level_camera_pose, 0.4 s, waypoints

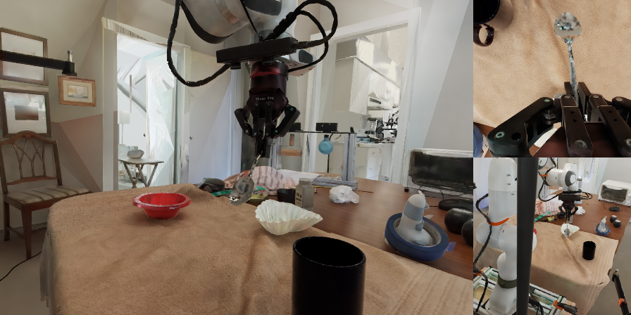R 52 32 481, -4 99 -13, -86 3 52, 13. Camera 239, 0 9 100, 100 -4 0
R513508370496599487414503552013

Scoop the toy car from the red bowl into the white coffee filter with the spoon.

R502509386497598482404502527000
